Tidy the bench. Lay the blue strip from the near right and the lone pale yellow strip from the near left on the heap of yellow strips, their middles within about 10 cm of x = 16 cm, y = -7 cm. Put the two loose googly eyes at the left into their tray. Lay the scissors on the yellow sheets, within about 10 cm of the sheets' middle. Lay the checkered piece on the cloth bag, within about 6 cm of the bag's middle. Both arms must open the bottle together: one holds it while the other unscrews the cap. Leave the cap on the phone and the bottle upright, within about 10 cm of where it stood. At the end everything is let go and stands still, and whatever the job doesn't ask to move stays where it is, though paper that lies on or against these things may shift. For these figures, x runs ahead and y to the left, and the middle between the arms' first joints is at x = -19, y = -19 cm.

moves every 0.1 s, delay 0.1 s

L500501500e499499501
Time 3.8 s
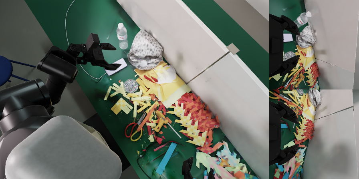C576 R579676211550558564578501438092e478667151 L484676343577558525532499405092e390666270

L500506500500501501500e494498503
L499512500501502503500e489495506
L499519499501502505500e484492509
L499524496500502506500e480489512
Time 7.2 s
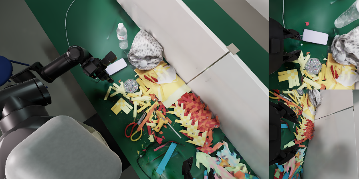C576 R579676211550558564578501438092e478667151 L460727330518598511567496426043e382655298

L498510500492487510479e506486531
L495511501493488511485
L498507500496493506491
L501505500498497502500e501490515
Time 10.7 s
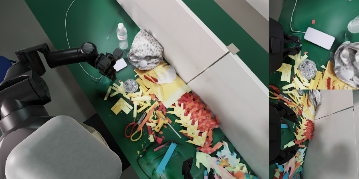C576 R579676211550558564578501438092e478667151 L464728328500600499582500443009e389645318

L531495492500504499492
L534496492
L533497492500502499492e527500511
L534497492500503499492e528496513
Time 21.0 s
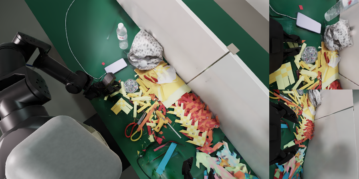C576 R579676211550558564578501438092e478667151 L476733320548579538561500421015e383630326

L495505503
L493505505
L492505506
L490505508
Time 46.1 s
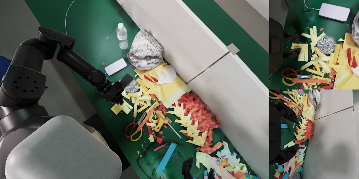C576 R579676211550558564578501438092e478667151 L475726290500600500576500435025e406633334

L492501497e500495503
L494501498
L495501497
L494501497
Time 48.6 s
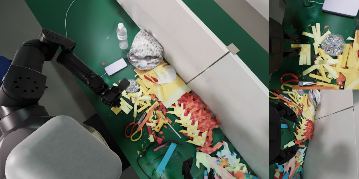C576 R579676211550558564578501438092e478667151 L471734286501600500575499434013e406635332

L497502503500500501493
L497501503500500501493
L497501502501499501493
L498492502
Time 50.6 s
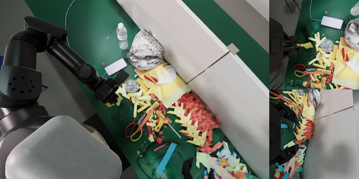C576 R579676211550558564578501438092e478667151 L470704287499600500575501434008e402624337

hold
hold
hold
L503498504500501499493
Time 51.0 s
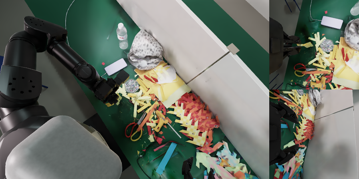C576 R579676211550558564578501438092e478667151 L470704287500600500575501434008e402623337

L506497508
L512495518502501498493
L516492524504502497493
L519490528504502497493
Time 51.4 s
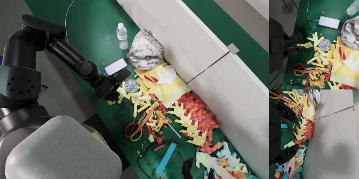C576 R579676211550558564578501438092e478667151 L473702291502600501573500432008e403622338

L520490529504502497493
L522489531504502496493
L521489530504503496493e505487505
L521489530504502496493e506487505
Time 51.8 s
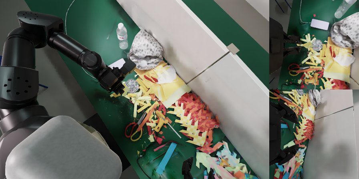C576 R579676211550558564578501438092e478667151 L481698302507600506570499429008e404618339

L520490530504502497493
L520491530504502497493
L521492529503502497493
L521494529503502497493
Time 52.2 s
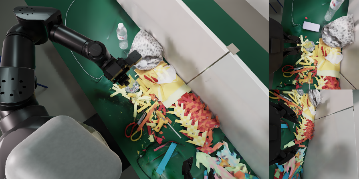C576 R579676211550558564578501438092e478667151 L489694314512599511567500426008e406615341

L522496530503502497493
L522498530502502497493
L522499531502501497493
L521499531503501497493
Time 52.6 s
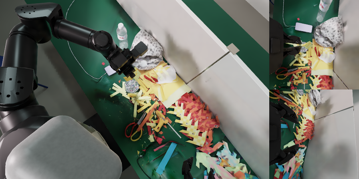C576 R579676211550558564578501438092e478667151 L498693325517598513565499424008e410614342

L521499530503502498493
L521499530502502498493
L522498530502501497493
L522498530502501497493
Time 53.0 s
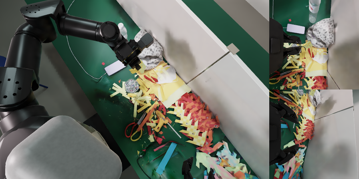C576 R579676211550558564578501438092e478667151 L506693337521597516562500422008e415614342

L522499529502501498493
L521499530503501498493
L521499530503502497493
L519499530502501497493
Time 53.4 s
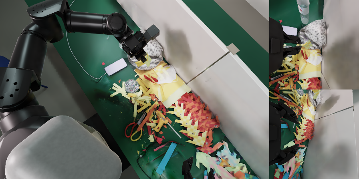C576 R579676211550558564578501438092e478667151 L515692349525595518560500420008e421613342

L517499530502501498493
L508501531
L501503532
L493506534502499501493
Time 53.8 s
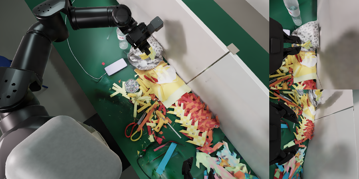C576 R579676211550558564578501438092e478667151 L520692361528594519558500418008e427612342

L489508532503499502493
L485513529506500505493
L484517527510500508493e505509497
L485519521510500508493e506512497
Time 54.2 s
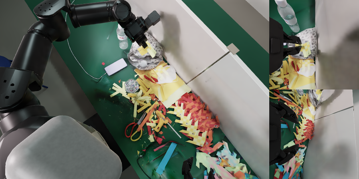C576 R579676211550558564578501438092e478667151 L515696375523593527558509419008e428612342

L486520517509500507493
L486518517507500505493
L488518514505500504493
L490514511504499503493
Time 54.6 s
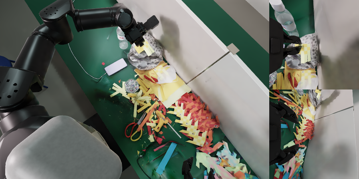C576 R579676211550558564578501438092e478667151 L510703382516591538556524421008e430615341

L493510506502500502493
L496505503501500502523
L498502501500500501523
L500491499500500500518
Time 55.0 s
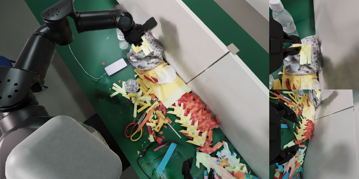C576 R579676211550558564578501438092e478667151 L508706385513590541556527422017e430616341

L500481500500500500507
L501475502
L501474502
L500485502
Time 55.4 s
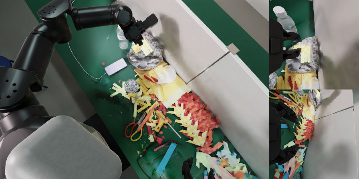C576 R579676211550558564578501438092e478667151 L508698384513591540556527421029e429614341

L501495501
hold
hold
L495501497501499499507
L492502494503499497507
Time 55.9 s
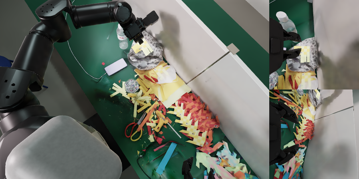C576 R579676211550558564578501438092e478667151 L508695385514590541556527422030e427613342

L483503489504498493512
L477504484505498489508
L471505480507497488512
L469505477507497488508
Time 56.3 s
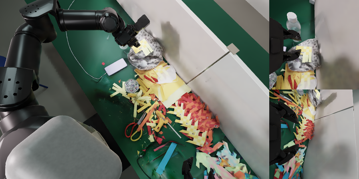C576 R579676211550558564578501438092e478667151 L502695381524584548563525426042e411613342

L469506475506498488512
L468506476506498488508
L468508475506498488513
L467508476506497489510
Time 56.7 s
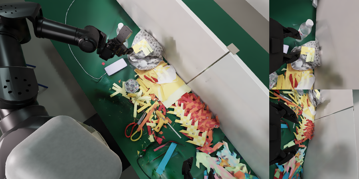C576 R579676211550558564578501438092e478667151 L491695373538572559570519432054e392609338

L468510484506497489519
L470511493506497488515
L472513506506496488522
L476513514505496489516
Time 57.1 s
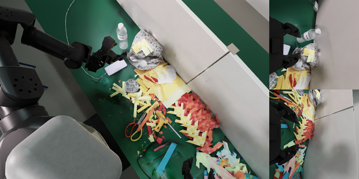C576 R579676211550558564578501438092e478667151 L482696370548556568577511437074e383607334

L482511513504497492510
L486509510504498494509
L490507510504499494506
L490507509503499495505
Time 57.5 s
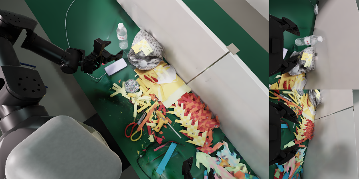C576 R579676211550558564578501438092e478667151 L476698375552544573580505440089e383611333

L492506507502499496500
L494505505502499497500
L495504504
L495503503501499498500
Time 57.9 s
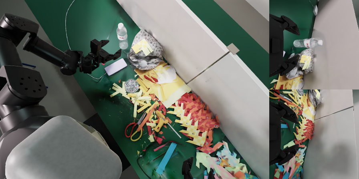C576 R579676211550558564578501438092e478667151 L473699378554538575581502441092e384614333

L496502504501499497500
L496504503501499498500
L496503504501499498500
L497503502
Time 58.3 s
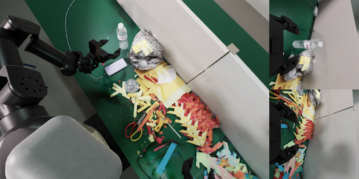C576 R579676211550558564578501438092e478667151 L472699380554535577582500442092e384615333

L498503500
hold
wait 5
R500501501e501499498
R500504503498497499500e503497491
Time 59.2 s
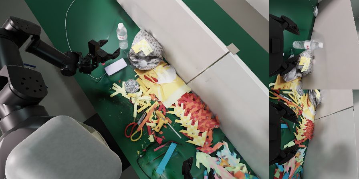C576 R579676211550558564578501438092e478666150 L471700380554535577582500443092e384616333

R499509506495494498500e506493481
R498514509493492498500e510489473
R494519512493490498500e513485467
R491524514492489499500e515480462
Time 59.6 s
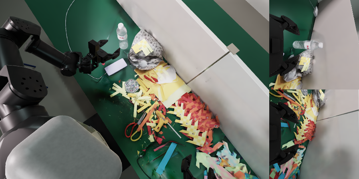C576 R579679215547561564583494445092e481663142 L471700380554535577582500443092e384616333

R485530512491488500500e519475460
R481532512492488501500e521471459
R476537508493489504500e524466461
R473539504493490505500e527463464
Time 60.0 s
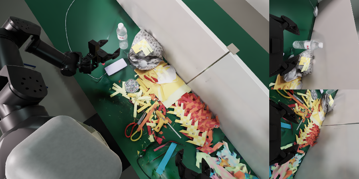C576 R573690220536567565591489460092e489653127 L471700380554535577582500443092e384616333

R471541497492493506500e529461469
R469540491492495507500e530460474
R470538486492497508500e530461480
R473537481491499508500e530463486
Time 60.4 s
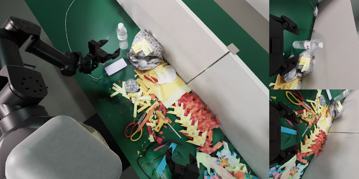C576 R562705220525575561595493470092e501637115 L471700380554535577582500443092e384616333

R477533478491501507500e528467490
R481528476492502506500e524471494
R485523478492503505500e520476497
R489518481494502504500e516483499
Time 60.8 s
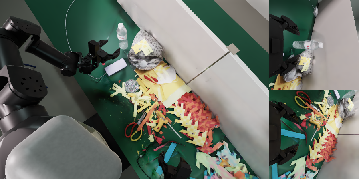C576 R554716212519584551595498468092e511625111 L471700380554535577582500443092e384616333

R493510489497501503500e509490500
R496505493e503496500
R499502498
hold
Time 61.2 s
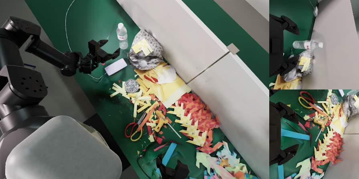C576 R552720208517586548594500467092e515621111 L471700380554535577582500443092e384616333

hold
hold
hold
R501501499497502501477
R501502497495504502477
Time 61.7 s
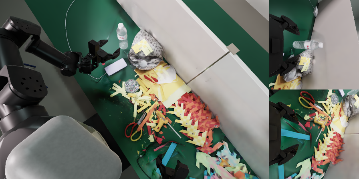C576 R552721207517587546594500466091e515621111 L471700380554535577582500443092e384616333

R502501497492506503460
R502503496490508505471
R504506500491508505482
R505510501490508504494
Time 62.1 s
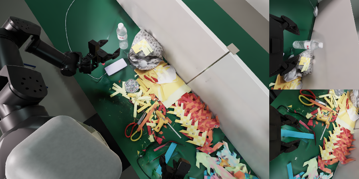C576 R551723204515594532590501457052e519627116 L471700380554535577582500443092e384616333

R503516502491508505500
R503520505493507504500
R502519502495505503500e508513517
R499516503498502502500e510502509
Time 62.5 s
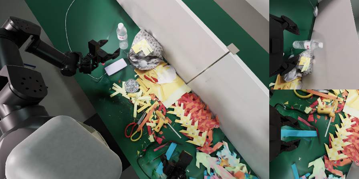C576 R552730203512598518585500447049e521640126 L471700380554535577582500443092e384616333

R501511499
R499507500
R500503501500500500460
R500501502500501501460
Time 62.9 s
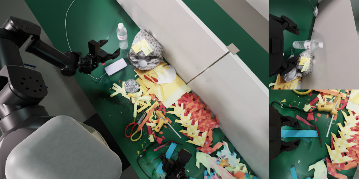C576 R552734203511598516585499447044e523640127 L471700380554535577582500443092e384616333

R500500502500501501461e503498500
R499500501500500500463e503496499
R500500500500499500463
R500500500500500500463
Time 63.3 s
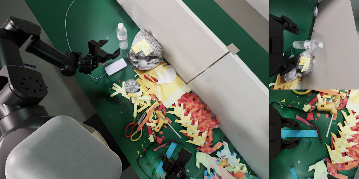C576 R552734203510598516584500446037e524640128 L471700380554535577582500443092e384616333

R499492500
R499485501
R500471500
R501461499e513475491
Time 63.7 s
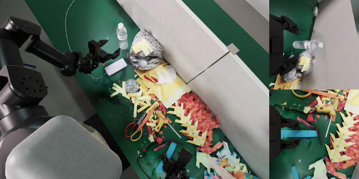C576 R552729204510598516584500446037e525638127 L471700380554535577582500443092e384616333

R504456500e517468490
R505455499
R503455501
R504456501
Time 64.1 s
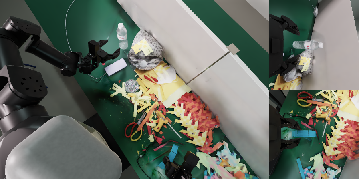C576 R551712203509598516584501446037e530628124 L471700380554535577582500443092e384616333

R504466500e511469494
R504476500e509473495
R501489500
R501497500
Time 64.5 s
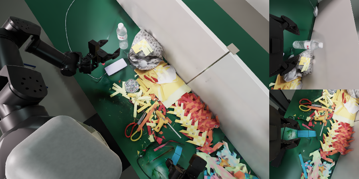C576 R552700204510598516584500446037e534618122 L471700380554535577582500443092e384616333

hold
hold
hold
R497500503
R494500507
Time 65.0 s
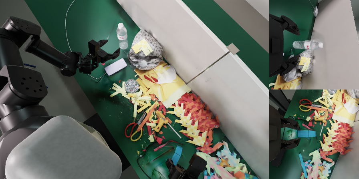C576 R552699204511598516584499446037e534618123 L471700380554535577582500443092e384616333

R486499519501501500490
R479499528502502500490
R479499527
R479499526501501500490
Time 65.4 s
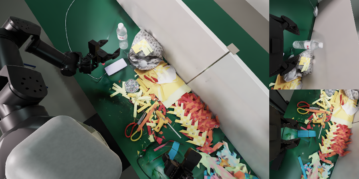C576 R547699211512598516583499444037e535624126 L471700380554535577582500443092e384616333

R479499529501502499490
R476500529502501501490
R476499529502501501490e508512520
R477499530501502500490e510510522
